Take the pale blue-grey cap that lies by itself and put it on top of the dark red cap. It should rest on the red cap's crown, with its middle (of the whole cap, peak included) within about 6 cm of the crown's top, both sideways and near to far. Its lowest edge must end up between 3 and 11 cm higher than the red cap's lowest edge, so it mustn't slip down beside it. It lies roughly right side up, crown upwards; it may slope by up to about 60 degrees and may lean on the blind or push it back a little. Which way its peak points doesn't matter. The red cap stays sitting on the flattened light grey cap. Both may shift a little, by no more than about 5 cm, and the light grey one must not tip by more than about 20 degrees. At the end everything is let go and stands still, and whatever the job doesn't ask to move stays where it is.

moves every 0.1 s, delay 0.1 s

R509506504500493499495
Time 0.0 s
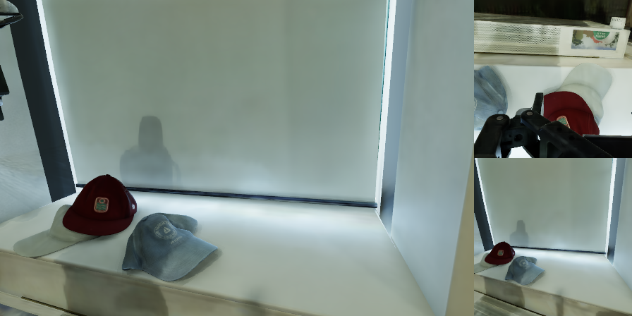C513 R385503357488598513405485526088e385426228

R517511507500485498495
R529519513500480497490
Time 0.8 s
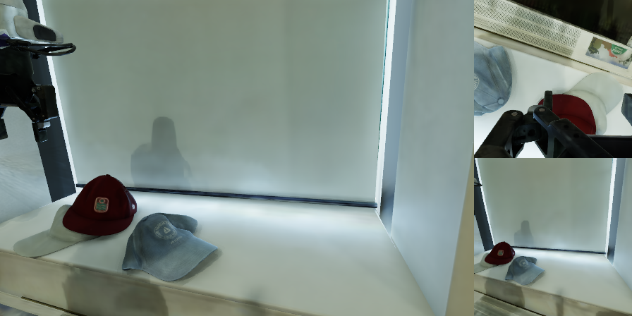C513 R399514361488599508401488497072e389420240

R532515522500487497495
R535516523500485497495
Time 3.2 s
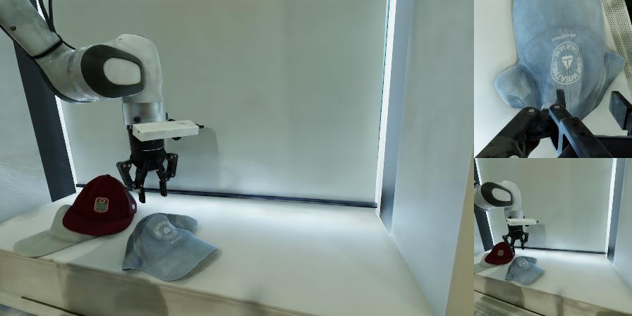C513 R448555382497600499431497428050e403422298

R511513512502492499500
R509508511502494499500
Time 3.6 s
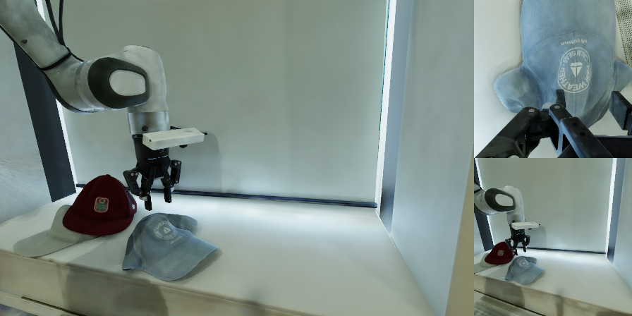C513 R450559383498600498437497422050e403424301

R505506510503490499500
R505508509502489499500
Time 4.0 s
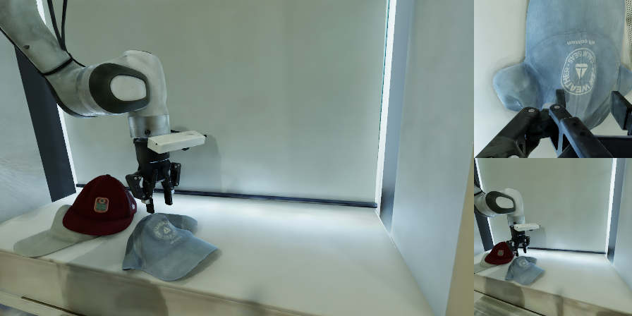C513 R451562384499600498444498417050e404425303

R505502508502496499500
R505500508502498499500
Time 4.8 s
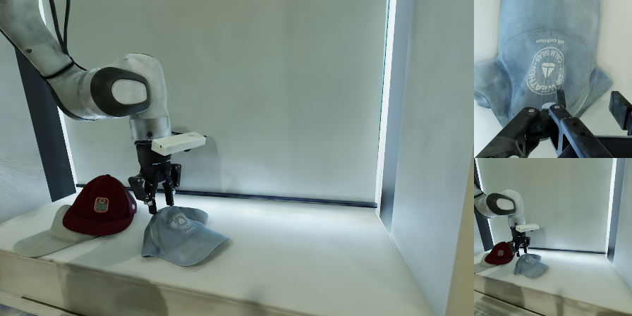C513 R451562385500600500448500414050e404425304

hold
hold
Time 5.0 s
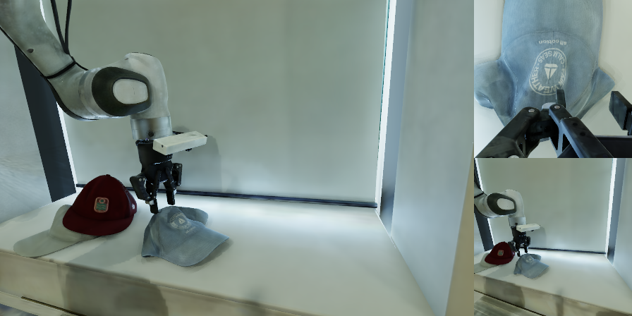C513 R452562386500600500448500414050e404426304

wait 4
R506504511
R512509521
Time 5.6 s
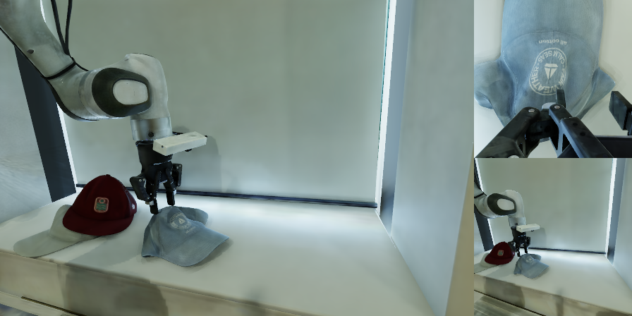C513 R452563386501600500448500414050e404426305

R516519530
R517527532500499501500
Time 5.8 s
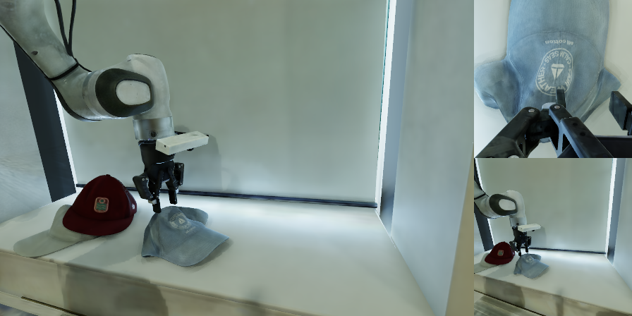C513 R453563388501600500448501414050e405427307

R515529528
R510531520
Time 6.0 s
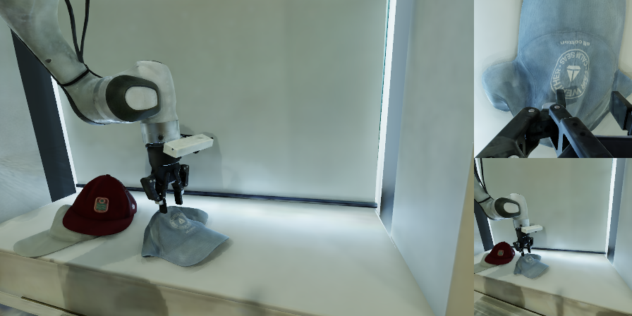C513 R456566392501600500449501414050e406430311

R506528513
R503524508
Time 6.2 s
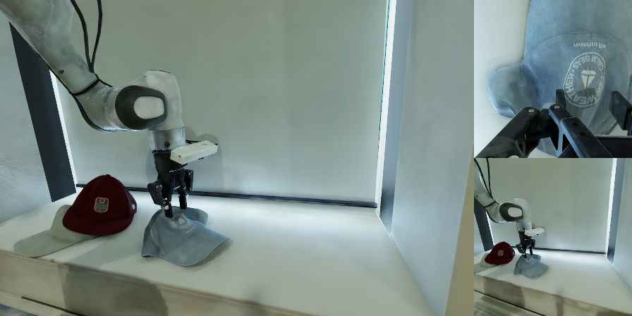C513 R457571395501600500449500414050e408433316

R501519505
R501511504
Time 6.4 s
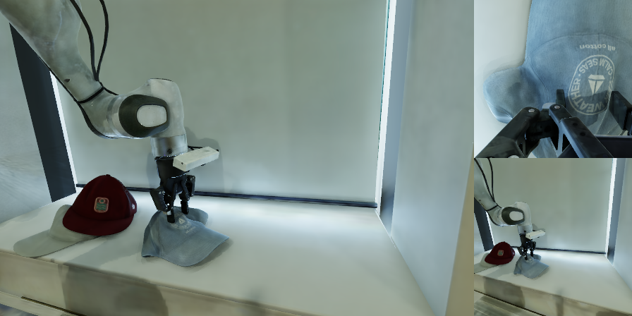C513 R458575396501600500449500414050e408436318

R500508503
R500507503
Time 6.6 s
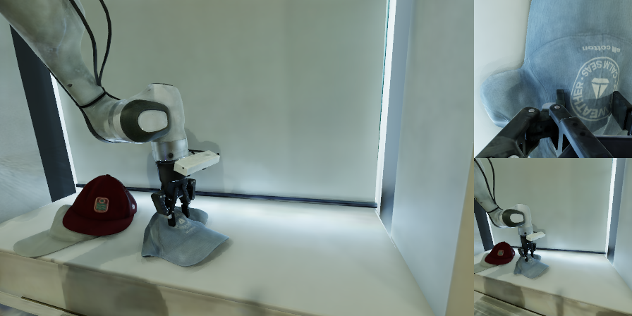C513 R458577396501600499449500414050e409437319

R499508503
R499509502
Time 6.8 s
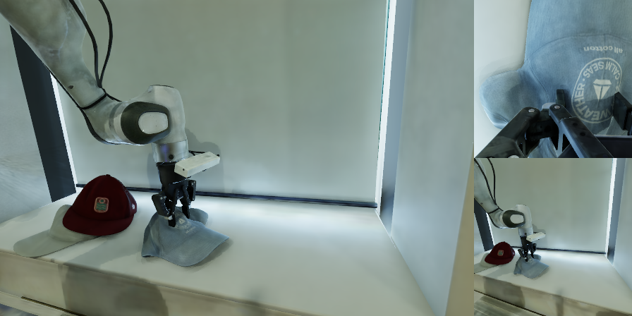C513 R458578396501600499449500414050e409437320

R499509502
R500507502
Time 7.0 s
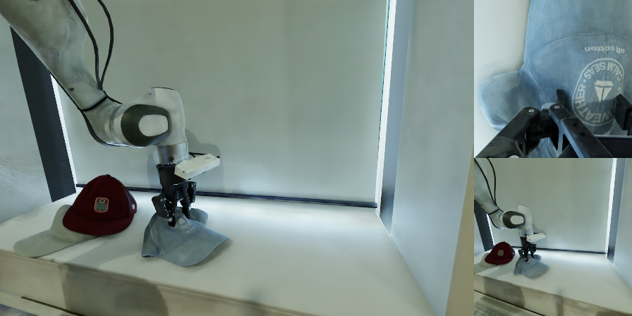C513 R458579396501600500449500414050e409438321

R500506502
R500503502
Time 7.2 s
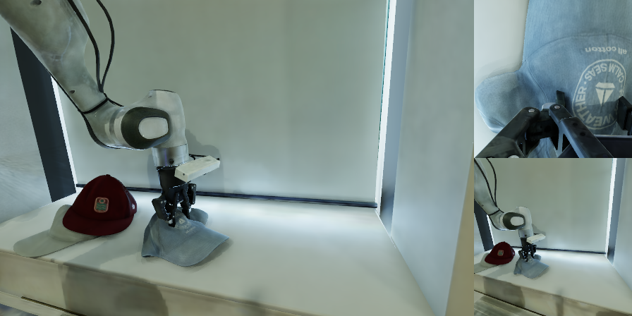C513 R458580396501600499449500414050e410439321

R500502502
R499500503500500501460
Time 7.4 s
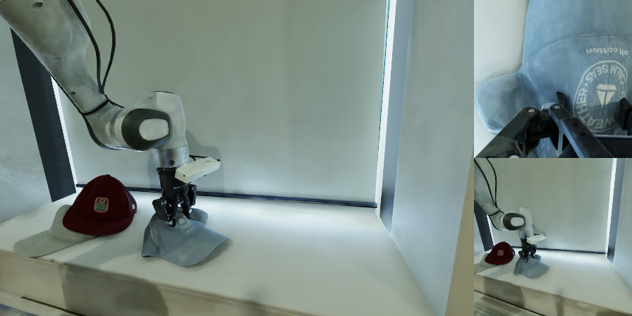C513 R458581396501600499449500414050e410439322

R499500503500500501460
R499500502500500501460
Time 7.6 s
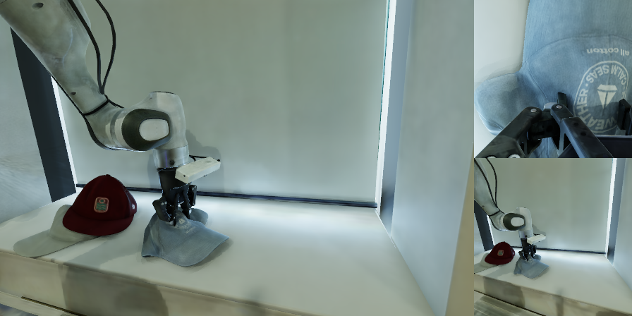C513 R458581396501600500450500414043e410439322

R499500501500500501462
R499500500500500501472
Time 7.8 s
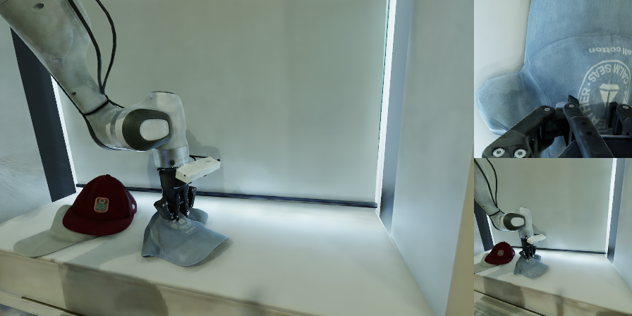C513 R458581397501600500450500414024e410439322

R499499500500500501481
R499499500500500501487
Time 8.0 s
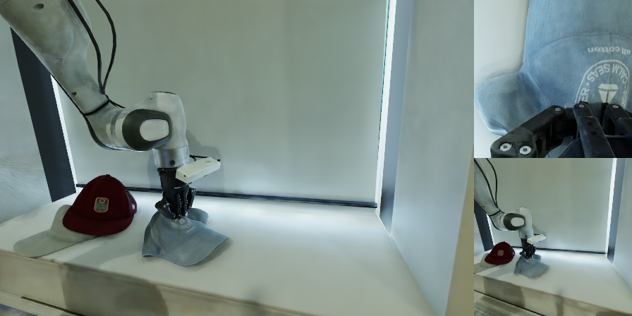C513 R458581397500600500450500414012e410439322

R499499500500500500489
R499499500500500500490
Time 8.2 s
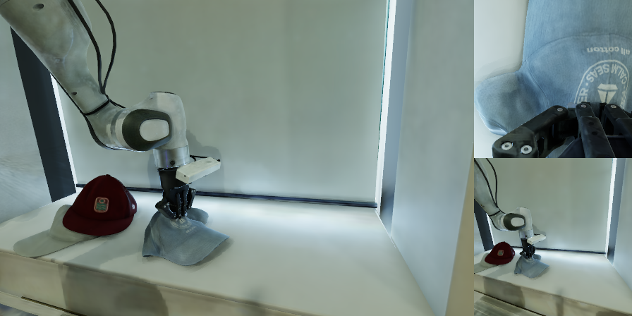C513 R458581397500600500450500414010e410439322

R499499500500500500491
R499499500500500500491
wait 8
R500490499
R500481499
R500465499
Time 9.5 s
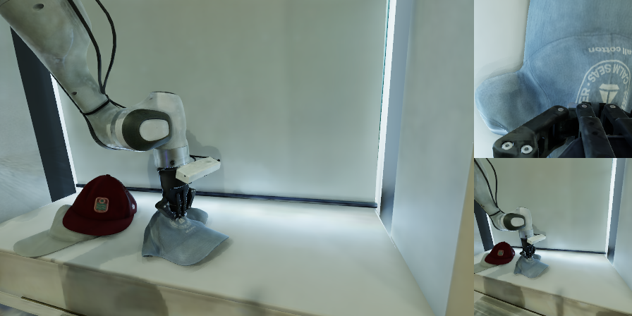C513 R458581397500600500450500414009e410439322

R500452497
R501437496
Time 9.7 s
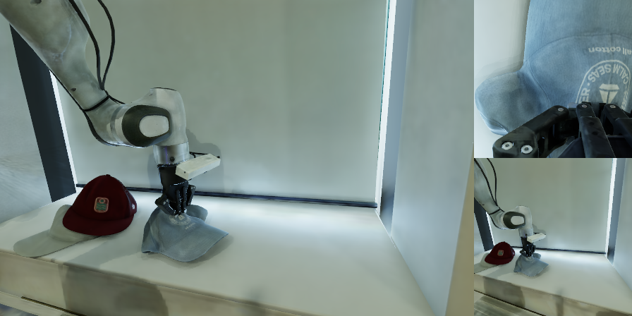C513 R458578398500600501450501414009e410438320

R501427494
R497421495498506499491
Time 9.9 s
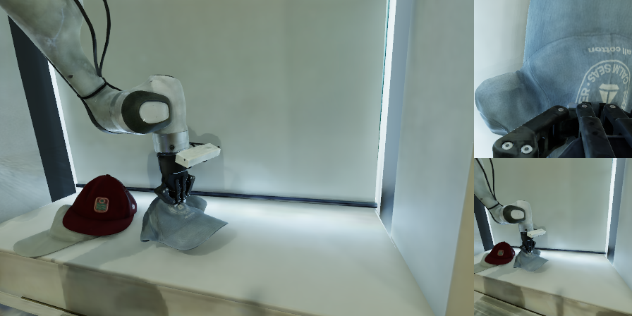C513 R458569399499600501450501413009e409434316

R493420496498512499491
R479429506498516498491
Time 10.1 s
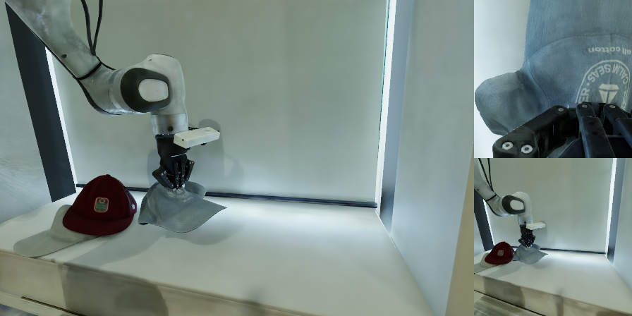C513 R458558399498600502448500415008e407430311

R468439514498518498492
R461461520498517498492
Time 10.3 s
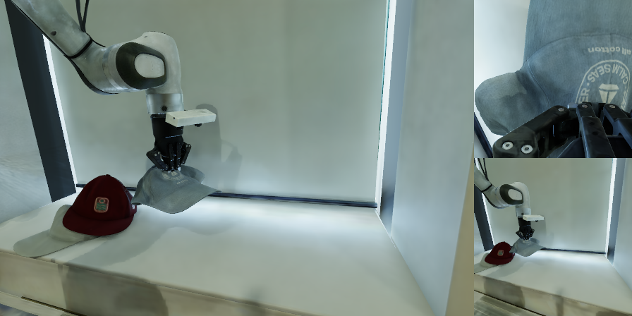C513 R455547401498600502441500419008e405427306

R460479523497515498492
R463492523497514497492
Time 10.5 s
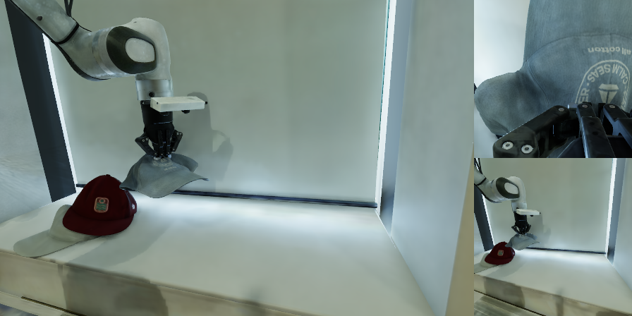C513 R448540404498600502435500424008e403425304

R478499515497510497492
R479502517497510497492
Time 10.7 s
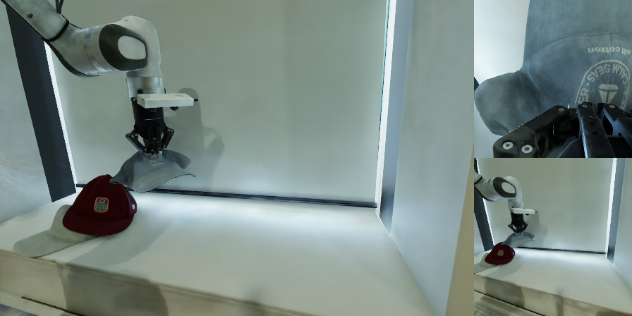C513 R441538408497600502431500428008e401425304

R478503520497511497492
R472503526497512497493
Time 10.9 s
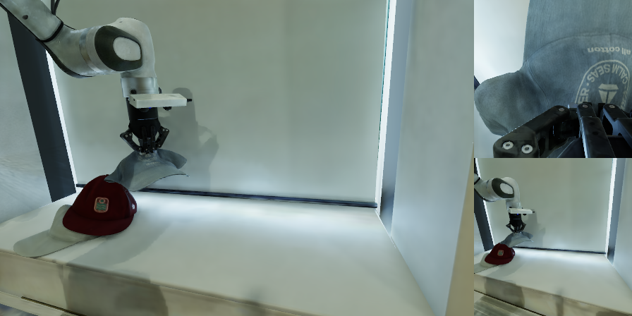C513 R437538410497600502428500431008e400426305

R479502521498509497493
R477502523498509497493
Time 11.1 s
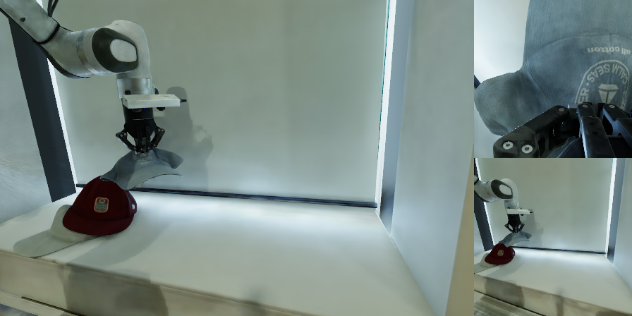C513 R432538413497600502424499435008e399426307

R476502523498511497493
R472502527497512497493
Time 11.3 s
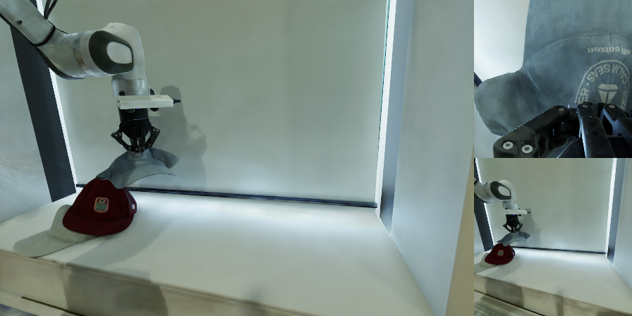C513 R428538417498600502422499438008e398427309

R479502521497509497493
R477503523498510497493
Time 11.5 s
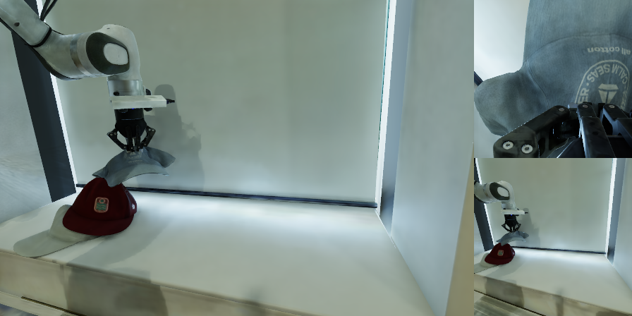C513 R423538420497600502418499442008e397428310

R476503525498511497493
R471503528498512497493
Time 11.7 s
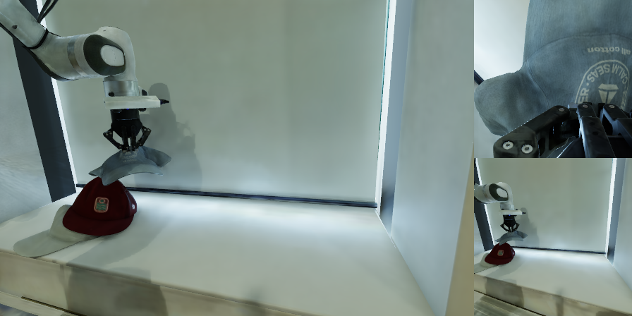C513 R419538423498600502416499446008e396429312

R478503522498509497493
R476503524498510497493
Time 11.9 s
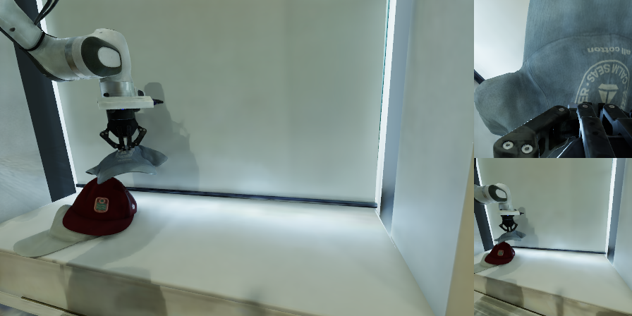C513 R414538426498600502413499450008e395431314

R475503525498511497493
R470503529498512497493
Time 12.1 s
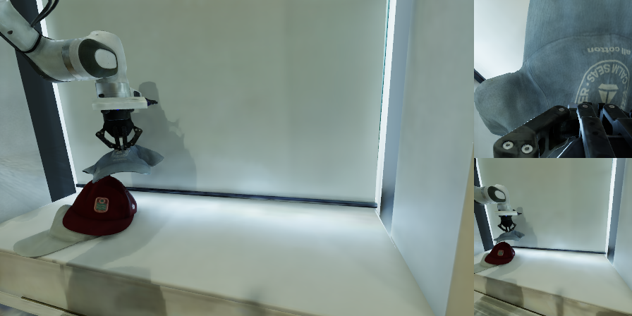C513 R410538429498600502411499454008e394432316

R478503523498509497493
R476504525498510497493
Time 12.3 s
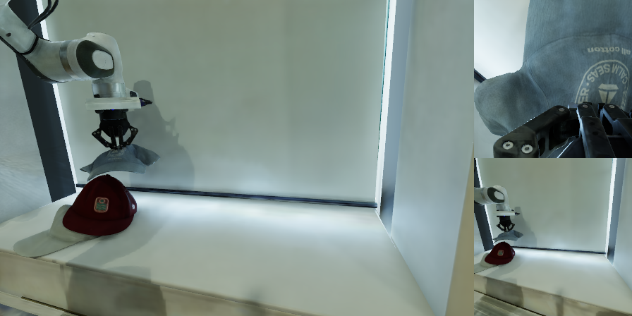C513 R405538433498600501409498458008e392434318

R475504527498511497493
R470504530498513497493
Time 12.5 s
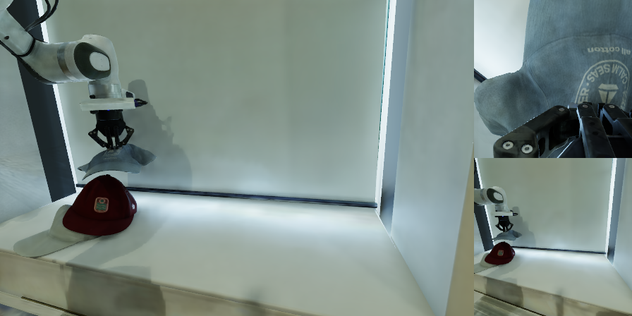C513 R401538435498600501408498462008e391436321

R477504525499510497493
R476511525499510497493
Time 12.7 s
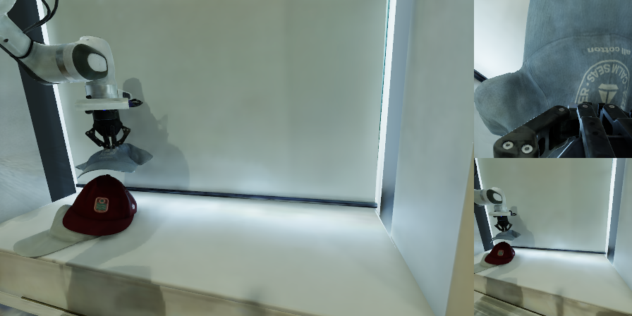C513 R396538439498600501406498467008e389438323

R475517526499511498493
R473520527499512498493
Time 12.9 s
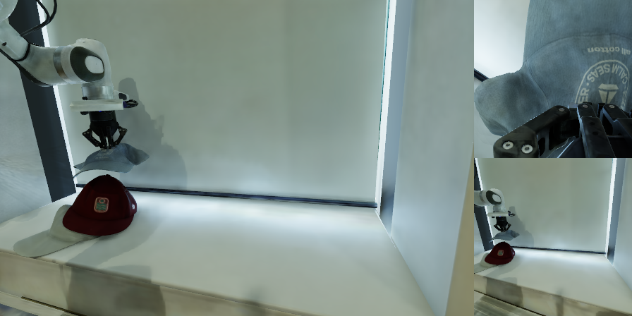C513 R392539442498600501404499471008e388440325

R478527523499510498493
R484531517499507498493
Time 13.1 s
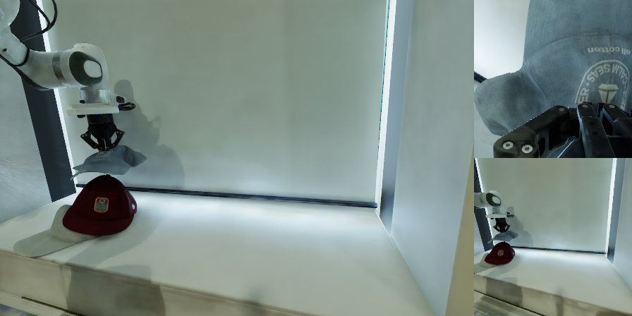C513 R388542445499600501403499475008e387443328

R491531512499504498493
R496525510499503499493
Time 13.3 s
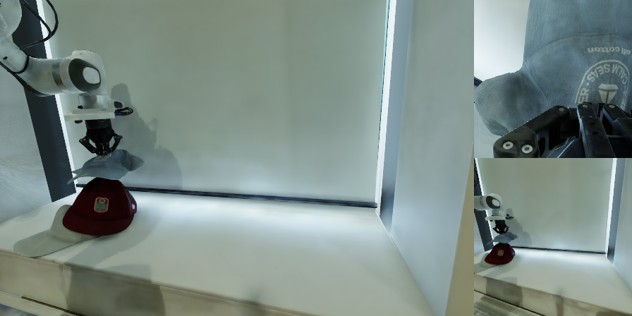C513 R385546446499600500403499478008e385446331

R498521509
R499517508
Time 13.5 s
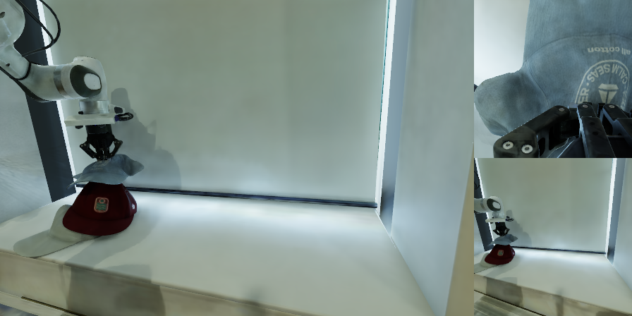C513 R385550447499600499402499478008e385448332

R500515508502502499493
R500514508502502499493
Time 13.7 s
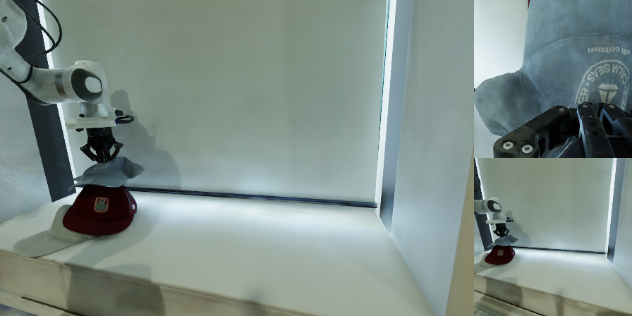C513 R385552447499600498402499478008e385449333

R500514507502502499493
R500511506502502499493
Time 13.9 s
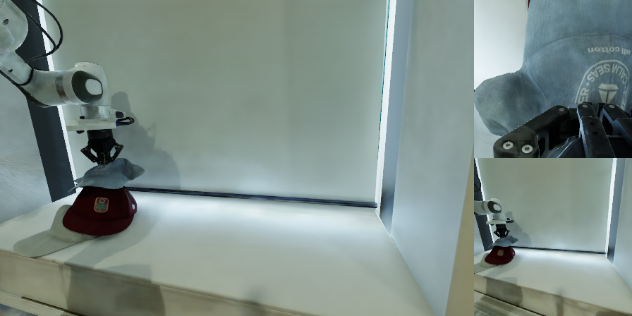C513 R385553447499600498402499478008e385450333

R500511506502502499493
R499512506502502499493
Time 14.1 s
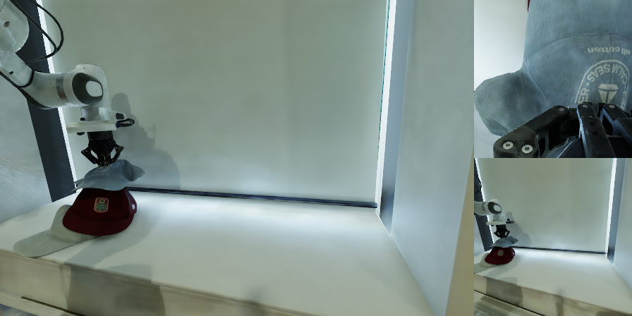C513 R385554447499600498402499478008e385451334

R499511505502502499493
R499509505502502499493
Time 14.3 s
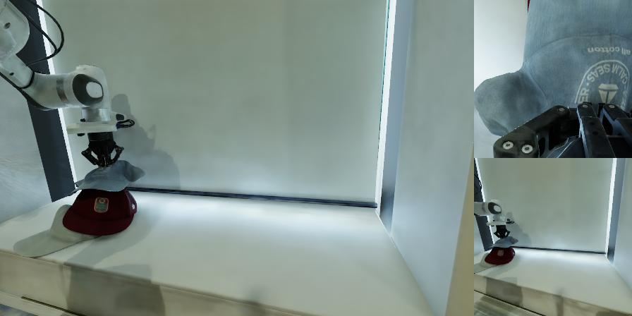C513 R385555447500600498402499478008e385451334

R500507505502502499493
R500505505502502499493
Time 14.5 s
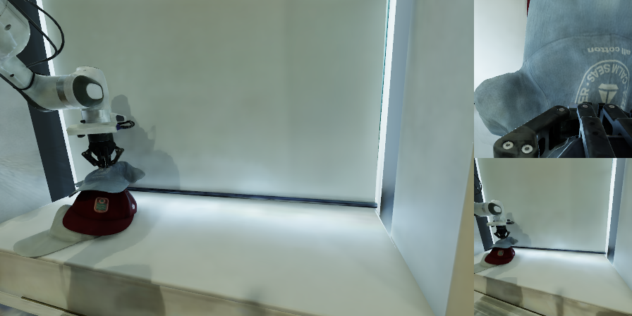C513 R385556447500600498402499478008e385451334

R500505505503502499493
R500505504
